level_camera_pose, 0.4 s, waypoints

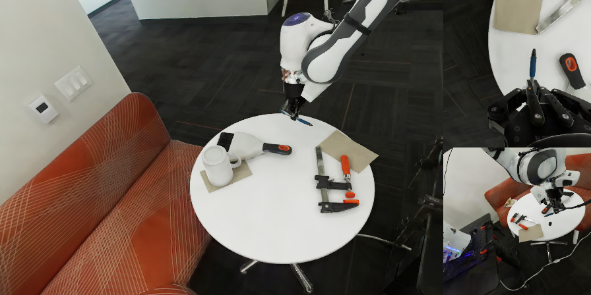R 149 619 692, 2 100 2, -74 3 -68, 9. Camera 703, -14 72 68, 98 19 0
R537655423502600502426503432009

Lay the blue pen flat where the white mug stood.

R539660439500600500437500422000
